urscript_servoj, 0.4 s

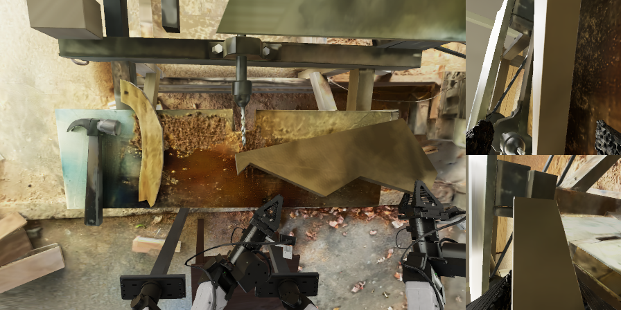R joints -54 112 62 10 -42 54, 370 -540 85, 87 -8 -49, -49 -8 -87, 35. L joints -54 111 48 43 -15 64, 330 -158 90, 74 -58 -34, -47 -8 -88, 72. Camera 579 -21 708, -19 -3 -98, 0 -100 3
servoj([-0.9497, 1.9538, 1.0836, 0.1701, -0.7355, 0.9426]) # right
rq_move(161) # right
servoj([-0.9363, 1.9324, 0.8291, 0.7449, -0.2618, 1.1223]) # left
rq_move(60) # left

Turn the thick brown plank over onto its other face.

servoj([-0.9441, 1.9135, 1.0907, 0.1590, -0.7148, 0.9649]) # right
rq_move(191) # right
servoj([-0.9363, 1.9324, 0.8291, 0.7449, -0.2618, 1.1213]) # left
rq_move(63) # left
